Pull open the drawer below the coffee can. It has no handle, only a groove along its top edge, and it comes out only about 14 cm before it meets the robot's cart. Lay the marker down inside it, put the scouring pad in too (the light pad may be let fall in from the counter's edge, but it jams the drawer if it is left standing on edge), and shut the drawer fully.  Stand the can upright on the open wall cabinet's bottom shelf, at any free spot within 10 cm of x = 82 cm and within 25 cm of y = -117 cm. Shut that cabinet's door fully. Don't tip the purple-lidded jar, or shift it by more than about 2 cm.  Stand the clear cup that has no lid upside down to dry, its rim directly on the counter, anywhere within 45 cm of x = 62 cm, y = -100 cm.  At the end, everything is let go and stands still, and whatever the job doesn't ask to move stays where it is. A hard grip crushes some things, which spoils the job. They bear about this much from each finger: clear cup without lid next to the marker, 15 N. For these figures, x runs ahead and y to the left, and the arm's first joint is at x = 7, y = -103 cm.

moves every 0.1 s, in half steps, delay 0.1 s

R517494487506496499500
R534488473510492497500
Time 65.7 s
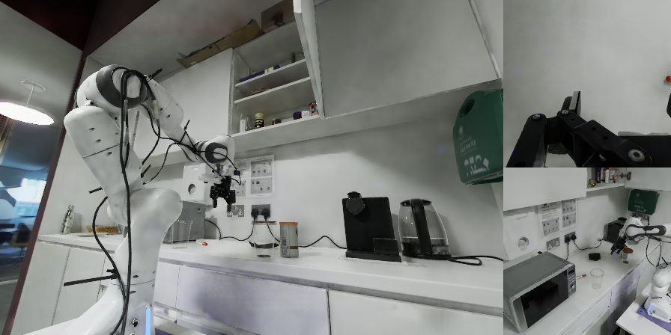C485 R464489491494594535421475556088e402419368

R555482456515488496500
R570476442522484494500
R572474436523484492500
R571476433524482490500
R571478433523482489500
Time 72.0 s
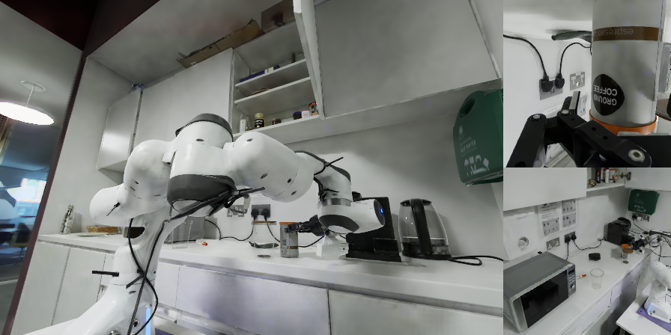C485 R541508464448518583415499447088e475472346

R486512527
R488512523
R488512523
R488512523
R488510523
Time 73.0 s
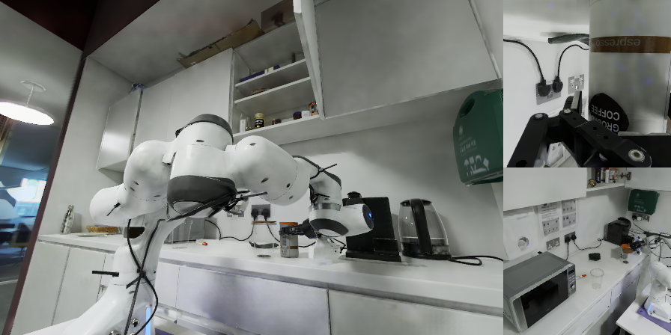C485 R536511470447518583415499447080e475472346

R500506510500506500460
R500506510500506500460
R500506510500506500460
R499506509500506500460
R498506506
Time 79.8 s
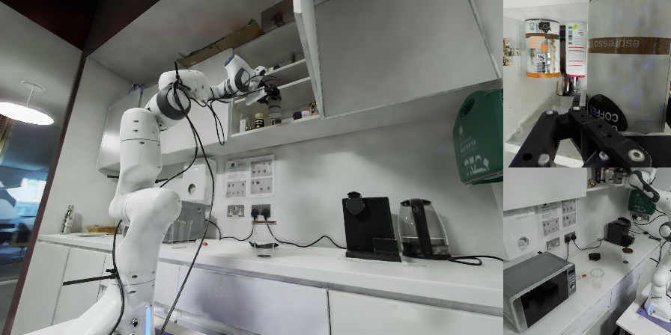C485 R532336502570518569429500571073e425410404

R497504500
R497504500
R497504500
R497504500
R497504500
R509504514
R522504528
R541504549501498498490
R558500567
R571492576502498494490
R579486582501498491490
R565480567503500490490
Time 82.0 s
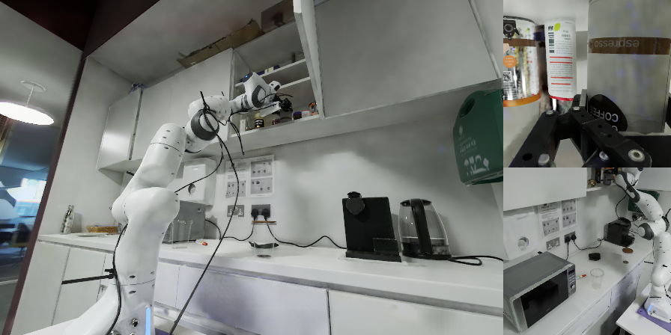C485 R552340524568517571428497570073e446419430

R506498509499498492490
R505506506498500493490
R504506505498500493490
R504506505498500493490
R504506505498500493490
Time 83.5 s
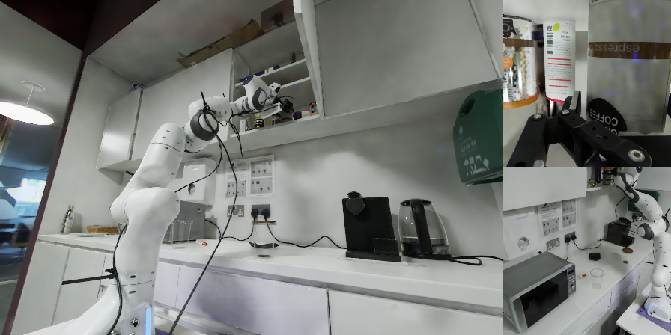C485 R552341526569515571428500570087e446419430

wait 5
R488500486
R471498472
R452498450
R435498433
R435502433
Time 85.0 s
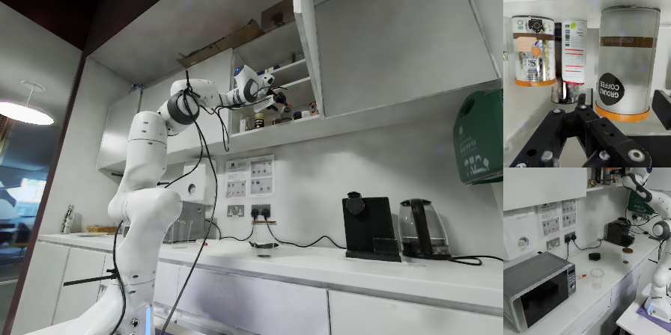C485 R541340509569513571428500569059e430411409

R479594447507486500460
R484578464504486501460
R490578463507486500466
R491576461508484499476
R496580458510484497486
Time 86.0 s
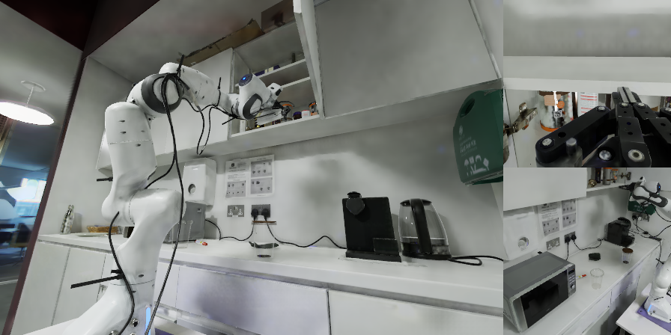C485 R544368494560508580420496560000e424413382

R494554461510484497500
R495550456512482497500
R501556448514482495500
R497540456512484497500
R501534448514482495500
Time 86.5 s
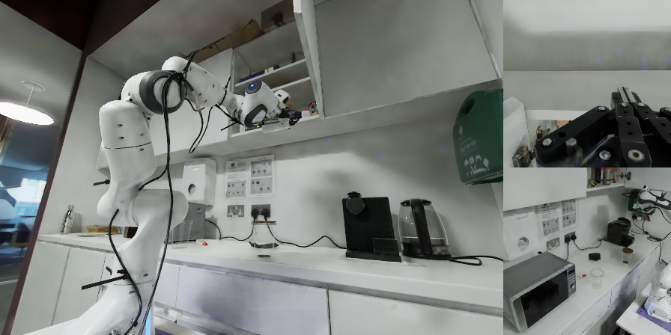C485 R547382487554505584416495554000e431418368

R504526441518478493500
R512528429520476493500
R506516440519480494500
R508508434519476494500
R509498427520474493500
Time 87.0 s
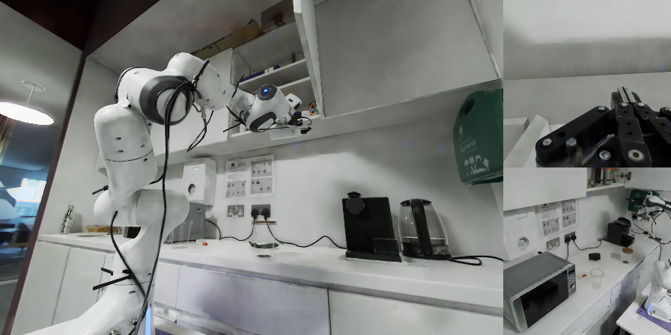C485 R551392477545499589411492545000e440430354

R515494415519470491500
R513488425516476492500
R519476420519474491500
R522466415520474490500
R531462406521472488500
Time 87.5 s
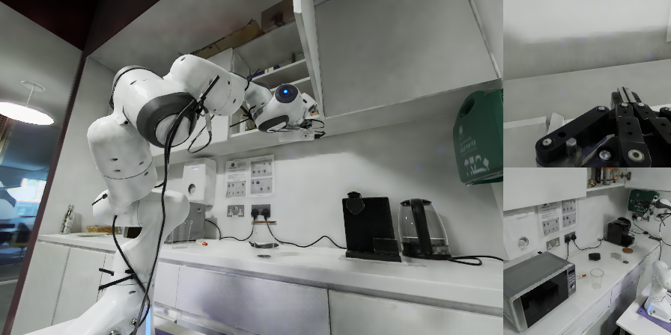C485 R554396465532490594406490532000e448444343

R529462420517478490500
R532462415517478490500
R533462410518476489500
R537460401518474489500
R535464414517480490500
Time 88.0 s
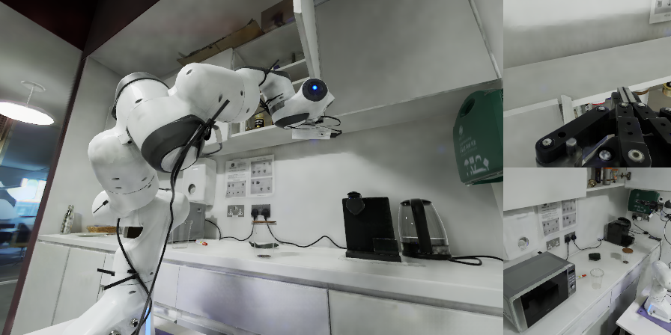C485 R559395452518481596402490516000e455455339

R538466411517480490500
R537466408517478490500
R541464396517476490500
R536468410514482491500
R537468406514482491500
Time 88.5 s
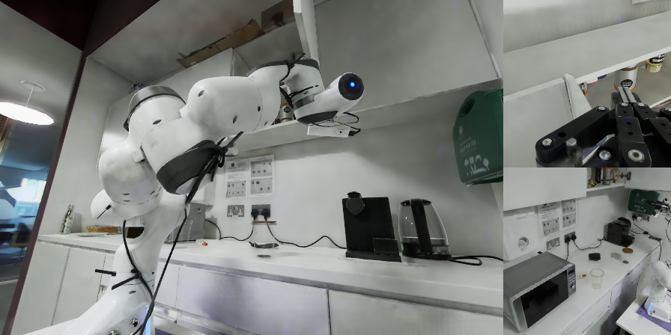C485 R565393439503471596400491501000e463464339

R536468403515480489500
R541466393515476489500
R536470407514482491500
R532444405513482492500
R524416403515478493500e568470584
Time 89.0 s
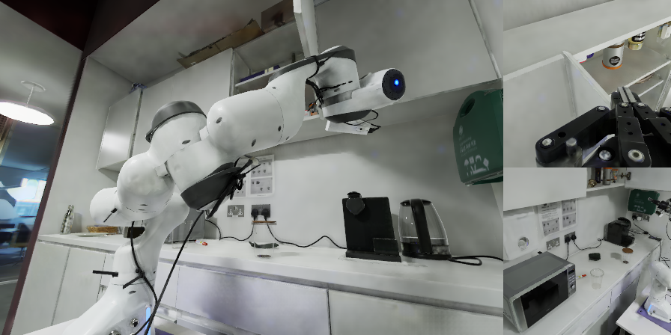C485 R571391426489461592401496487000e472469345

R505380422509484494500
R490354446507490498500
R472334470
R469364478
R464364481
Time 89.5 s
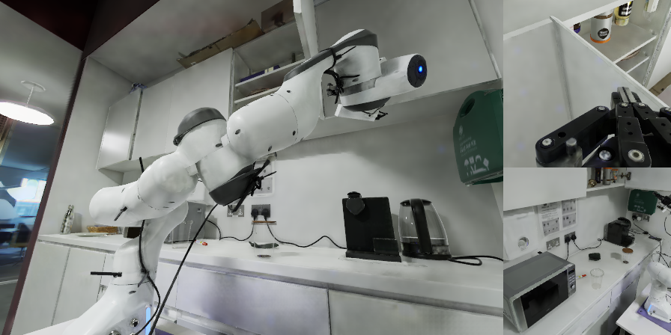C485 R572377420480455587403499477000e481466355

R472402474
R478430469
R483452465
R487466463
R487470463
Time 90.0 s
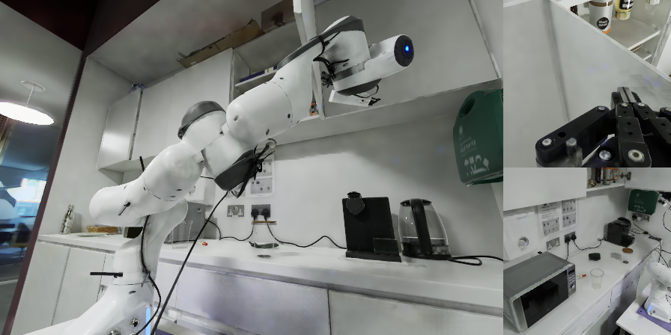C485 R570366421481457588402500479000e481458360

R485470467
R488472472
R493476480
R495484489
R498492496
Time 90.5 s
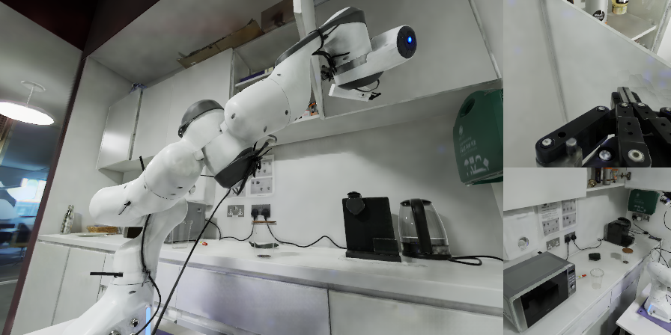C485 R568362417480457588403500478000e480457361

hold
R503506502
R504506501
R504506501
R503506500
R503506500
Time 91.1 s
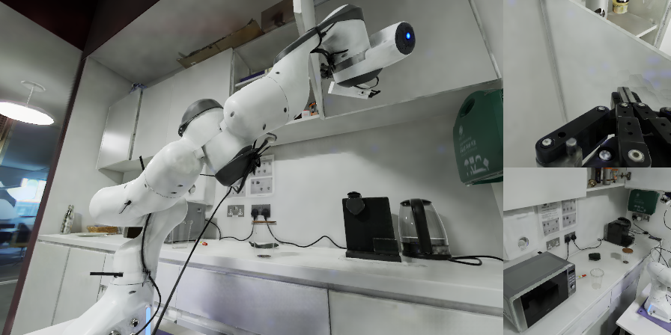C485 R568361417480457588402499478000e480456361

R501504498
R500504497
hold
hold
hold
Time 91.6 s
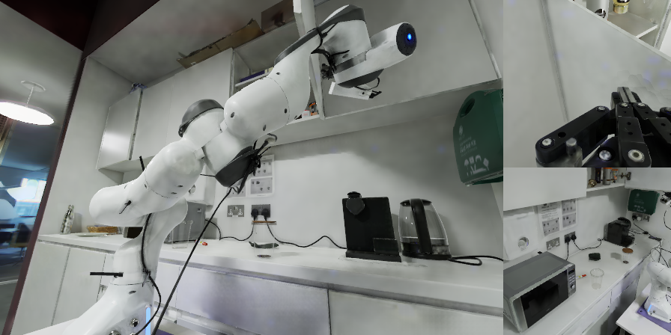C485 R569362417481457588402499478000e480456361

hold
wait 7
R486500505
R473500510
R464500516500502497500
R460498518498506499500
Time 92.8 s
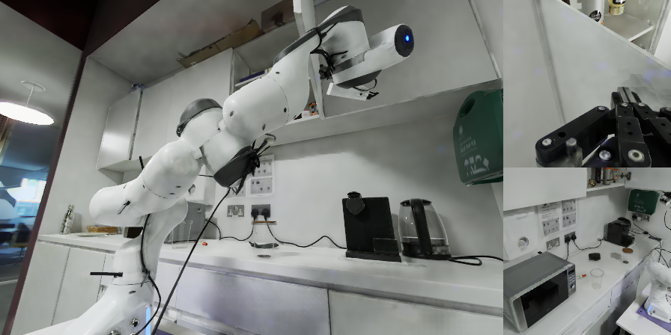C485 R566362418479457588403500476000e479456359

R451498526494512498500
R437498536490516497500
R417496549485518497500
R408496559481518496500
R416500560482518497500
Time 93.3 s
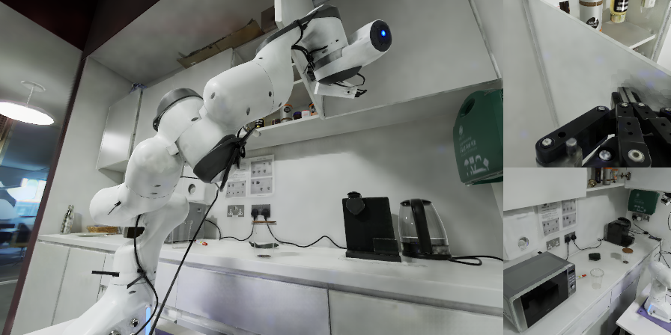C485 R557361421484462591401500483000e470456349

R423502568480520497500
R431504574478522499500
R449504567480522500500
R454504570482524501500
R459504574480526503500
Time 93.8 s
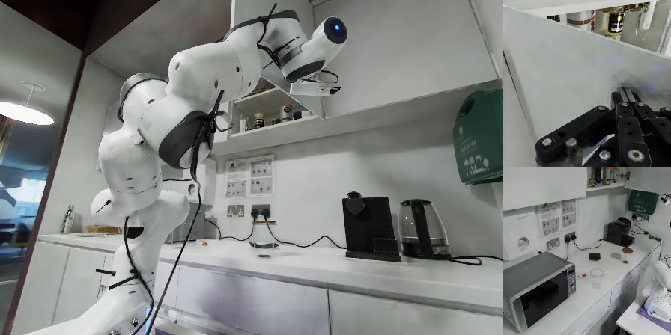C485 R540360432491473596400502491000e455452341

R467502565482524504500
R468502571481524506500
R469500576478526506500
R477500572481526506500
R479498579480526507500
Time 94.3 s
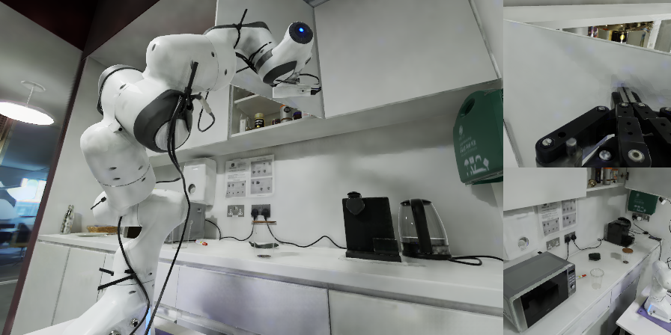C485 R529360444500483598400502501000e444445340

R480498585480526507500
R488498578481526506500
R492498583480526507500
R494496587478528506500
R501496577481528506500
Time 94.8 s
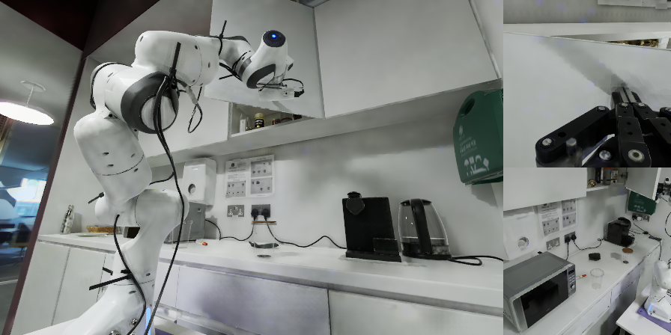C485 R522360458510494599400501510000e435436345

R506494584481528506500
R509492586481530506500
R514492579482528504500
R519490583481528506500
R522486588481528506500
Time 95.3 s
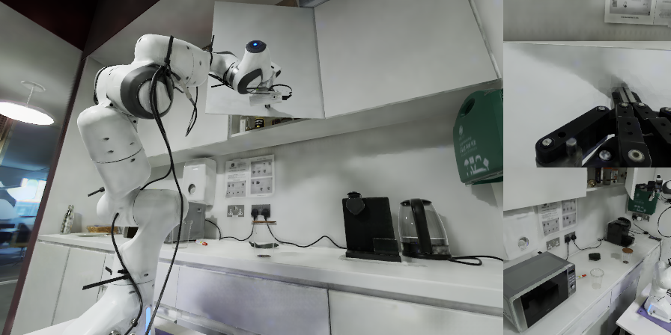C485 R518361474520506598402500520000e428427354

R527480579484528505500
R530476584484530505500
R535474588484530505500
R535472578486528502500
R538472577486526502500
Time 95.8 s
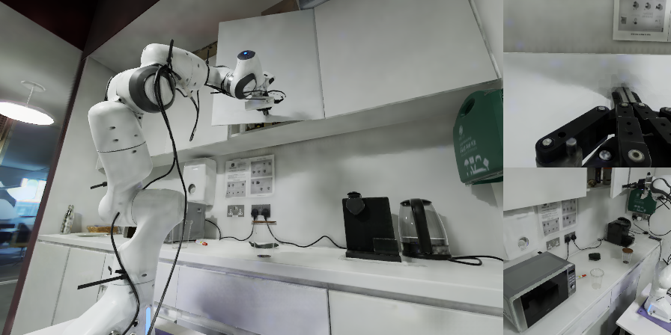C485 R518362489530518594405499531000e425418367

R541470577488526503500
R536470553490522503500
R534470545492520501500
R532472541490518503500
R526474526492514501500
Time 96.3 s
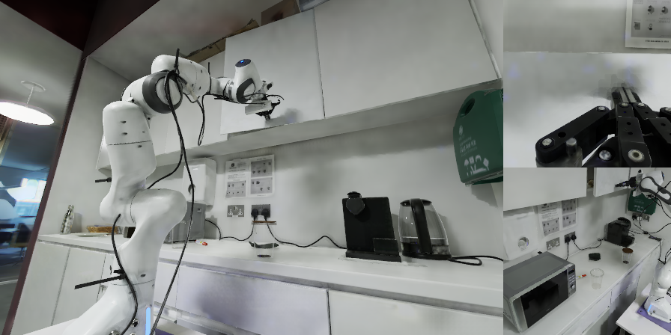C485 R521362502538526589408499539000e424413380

R522474524493514502500
R522474524494514501500
R521474523494514501500
R521476523494514501500
R517476517494512501500
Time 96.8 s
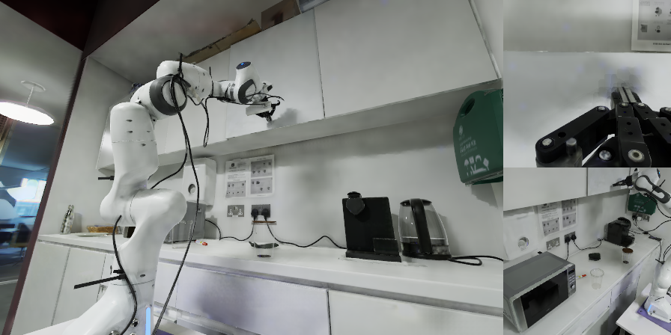C485 R524361507541529586410499543000e426411387

R517476515496512499500
R516476512496510499500
R515476511496510499500
R514476508496510499500
R514476508497510500500
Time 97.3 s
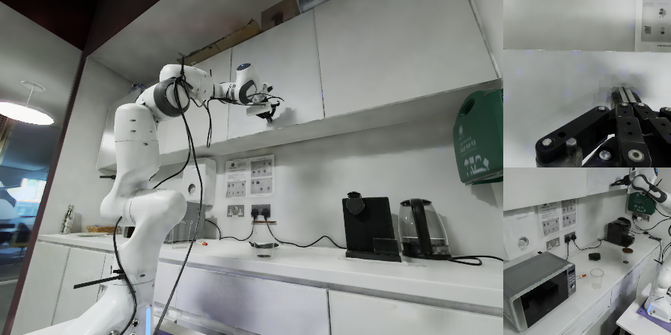C485 R525361510542532585411499545000e426411392

R515478506498510499500
R516478509498510499500
R516480512498510499500
R516480512500508497500
R516480512500508497500
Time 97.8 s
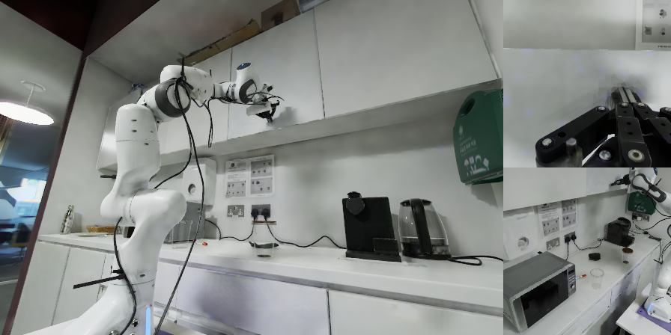C485 R525361511542533584411498545000e427410393

R516480512500508497500
R516480512500508497500
R516480512500508497500
R516480512501508496500
R516480512501508496500
R516482512502508497500
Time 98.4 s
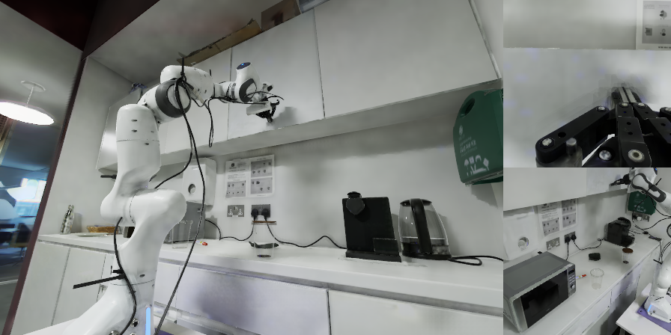C485 R525360511543534584411499546000e427410393

R516482512502508497500
R516482512502508497500
R516482512501508496500
R516482512501508496500
R516482512501508496500
R516482512502506497500
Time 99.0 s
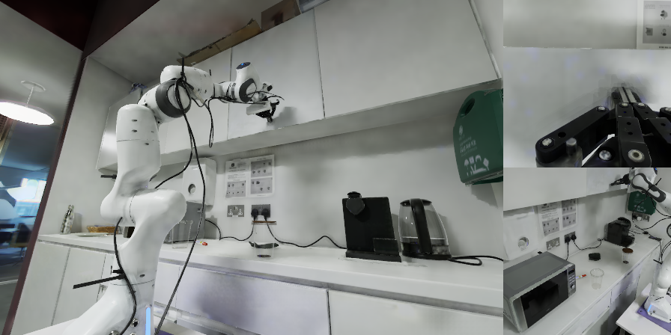C485 R525360510543534584411499546000e427410393

R516482512502506497500
R515482513502506497500
R506486495502506497500
R497490478502506497500
R485502452504508498540
R474514427504506501540
R467516424506504499540
R471530417508504503540
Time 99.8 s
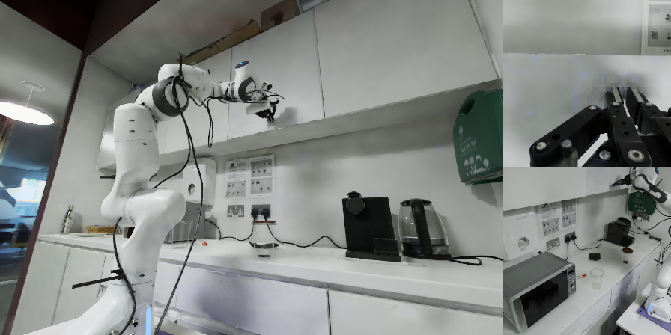C485 R525362506545535582413499549018e425411390

R479546420511504505540
R488560422511506508540
R489550440510504507540
R489552440511504508538
R493552438511506508528
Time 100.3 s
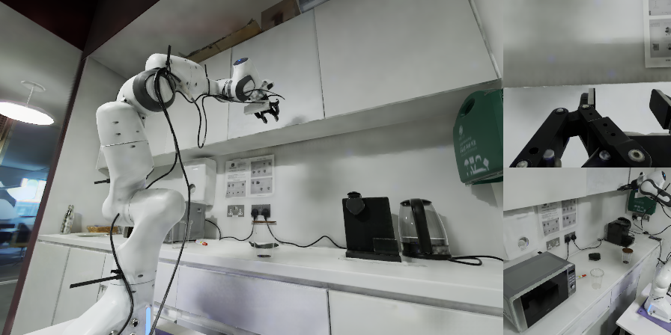C485 R525371493545535582414492550064e420414377

R498560432513506509519
R498546442512506507510
R498550439514504508500
R496552438515504511500
R500560433515506511500
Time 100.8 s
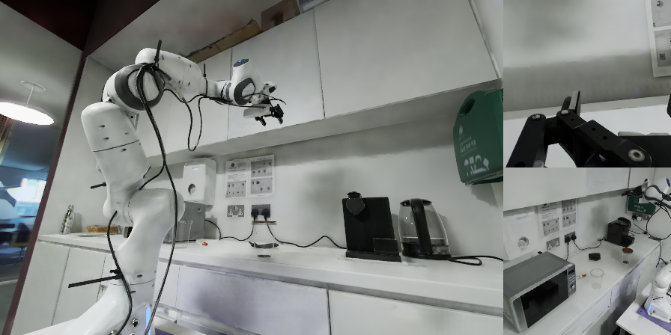C485 R527381483545535582416485553088e416418368

R496546445514504508500
R496548445516504509500
R496552445516504509500
R499560437516506512500
R498546449516504509500
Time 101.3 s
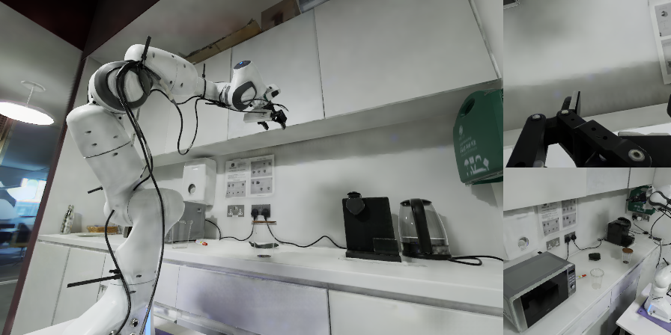C485 R529393473545535582419477555088e413422360

R495548449516504509500
R496552448516504509500
R500562443516506512500
R497548453514504508500
R495548452516504509500
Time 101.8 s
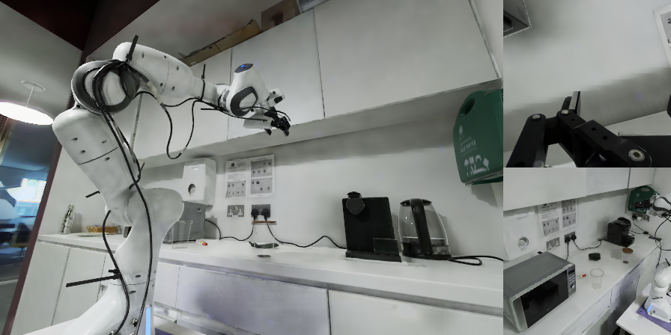C485 R530405464545535582424467556088e409427353

R497552450516504509500
R498562444517506510500
R499548454514504508500
R496550455515504506500
R496554455515504506500
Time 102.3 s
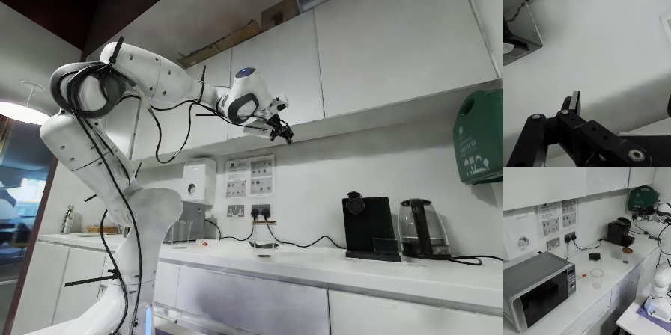C485 R532417455545535582429458556088e406432348

R499564450516506509500e474540468
R498550459514504505500e477534474
R498552459514504505500
R499556457514504505500
R500566453514506508500
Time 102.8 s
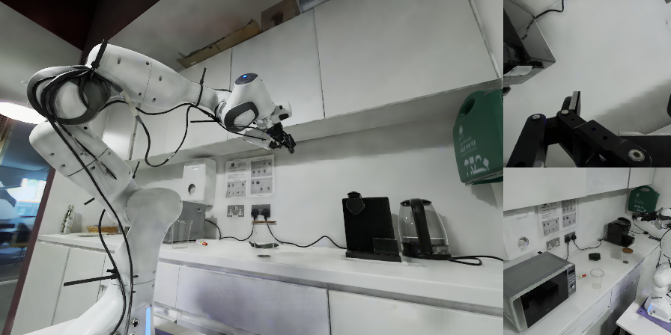C485 R533430447544535583435449556088e402437345

R498550462514504505500
R498552462515504503500
R498556462514504505500
R499566457515506506500
R499550464514504505500
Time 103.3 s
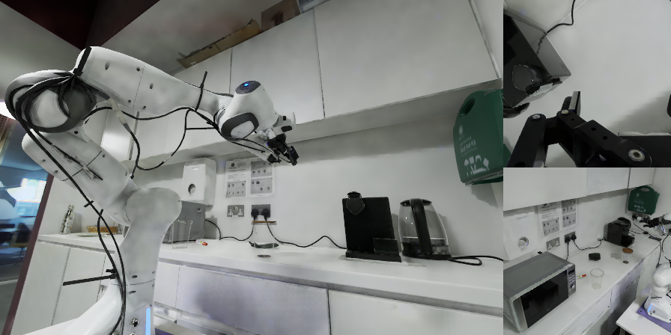C485 R534443439544534583442440556088e399441342

R498552466514504505500
R498558466514506505500
R500568463515506506500
R500554470515506503500
R498554472514506505500
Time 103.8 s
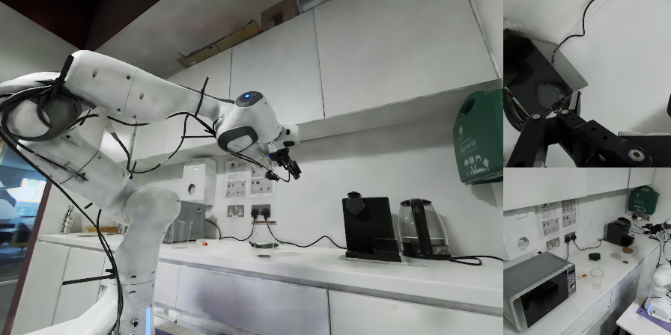C485 R535457432544534583450432554088e397445340

R498558472515506506500
R499570467514506508500
R500554473514506505500
R499556474514506505500
R500560476515506506500
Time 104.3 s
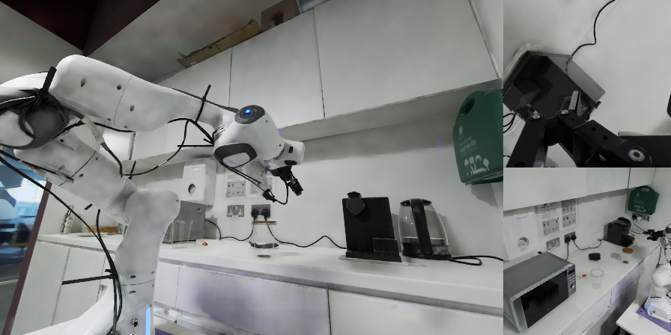C485 R535470427544533583458425552088e396448338

R500570473514508508500
R500554480514506505500
R501558481514508505500
R501562481515508506500
R503574480514508508500
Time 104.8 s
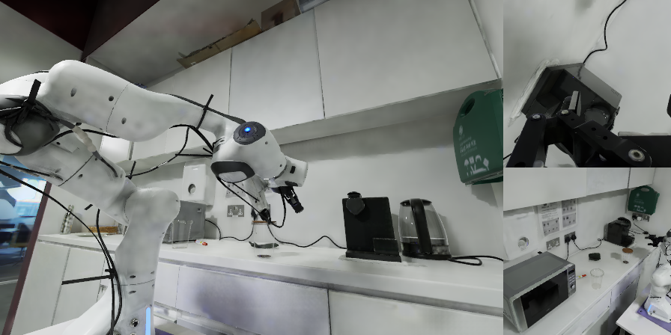C485 R535484422544532584467419548088e396450337

R501558486514506505500
R504560488512508507500
R504564491514508508500
R505576489513508509500
R506562495511506505500
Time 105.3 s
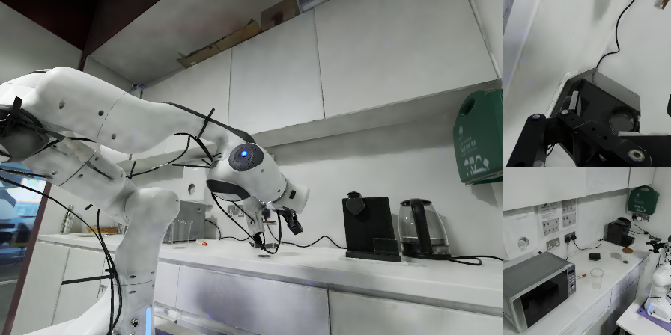C485 R534498417544531584477413544088e396453335

R508566496511506508500
R508572499511508508500
R510584497512508511500
R509568501510508507500e531520481
R508570503510508510500
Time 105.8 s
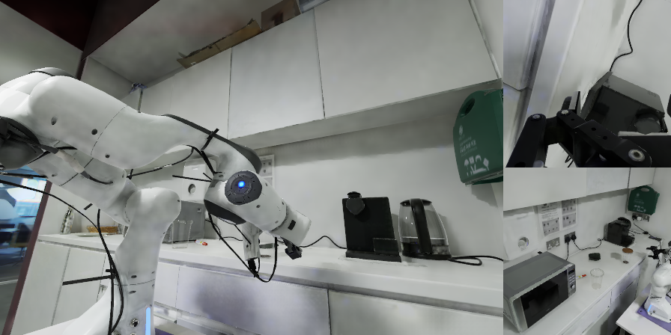C485 R534513415545529584487409539088e399456332

R508576503509508511500
R507590500509508514500
R507574500507506510500
R509576501507506510500
R510578503509508511500
